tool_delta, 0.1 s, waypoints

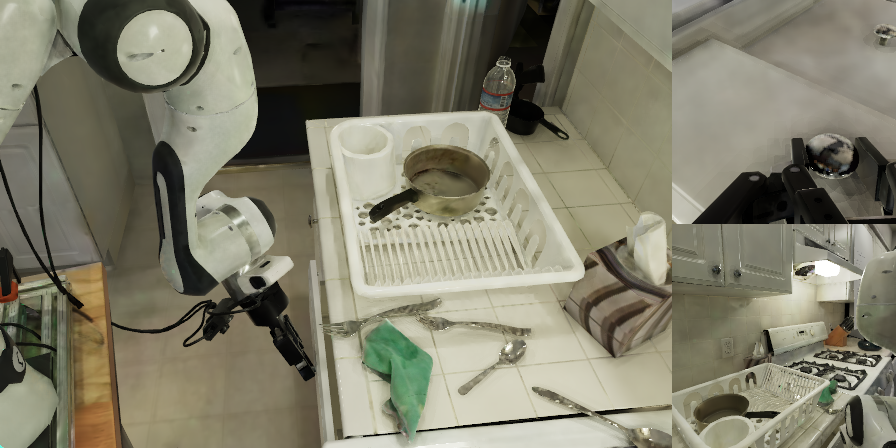R -52 838 523, 51 70 -50, -9 62 78, 32. Camera 706, 0 68 73, 100 0 0

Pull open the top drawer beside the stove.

R574502462504508499468
